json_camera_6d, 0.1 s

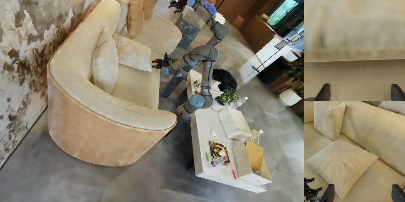R 197 -923 1585, -80 59 -12, -59 -76 28, 85. L 3 -396 1674, -100 4 8, 3 -75 66, 86. Camera 1328, 44 -59 -68
{"right": {"position": [0.197, -0.923, 1.585], "rotation": [-0.071, -0.294, -0.953, -0.593, -0.756, 0.278], "gripper": 0.085}, "left": {"position": [0.003, -0.396, 1.674], "rotation": [-0.085, -0.661, -0.745, 0.028, -0.749, 0.662], "gripper": 0.086}}

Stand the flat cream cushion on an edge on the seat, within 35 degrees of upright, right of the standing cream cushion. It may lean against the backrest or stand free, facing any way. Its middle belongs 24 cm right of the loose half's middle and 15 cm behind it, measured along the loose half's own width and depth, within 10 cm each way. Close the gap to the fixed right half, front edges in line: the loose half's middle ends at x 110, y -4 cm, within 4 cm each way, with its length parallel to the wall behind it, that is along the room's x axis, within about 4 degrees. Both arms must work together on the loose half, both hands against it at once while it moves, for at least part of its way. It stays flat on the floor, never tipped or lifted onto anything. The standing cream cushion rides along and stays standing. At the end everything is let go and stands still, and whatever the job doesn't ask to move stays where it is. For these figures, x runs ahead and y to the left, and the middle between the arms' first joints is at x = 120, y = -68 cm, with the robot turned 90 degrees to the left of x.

{"right": {"position": [0.197, -0.923, 1.584], "rotation": [-0.071, -0.295, -0.953, -0.593, -0.756, 0.278], "gripper": 0.085}, "left": {"position": [-0.013, -0.396, 1.676], "rotation": [-0.080, -0.656, -0.750, 0.014, -0.753, 0.658], "gripper": 0.085}}
